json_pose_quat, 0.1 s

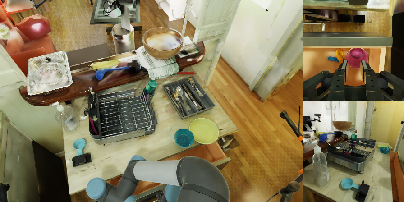R 130 303 3, 3 -3 -100, 0 100 -3, 24. Camera -104 169 1069, 55 -22 -80, -36 -93 0
{"arm": {"position": [0.130, 0.303, 0.003], "rotation": [0.014, 0.001, 1.000, -0.014], "gripper": 0.024}}

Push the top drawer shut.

{"arm": {"position": [0.066, 0.325, -0.002], "rotation": [0.065, -0.004, 0.996, -0.057], "gripper": 0.023}}
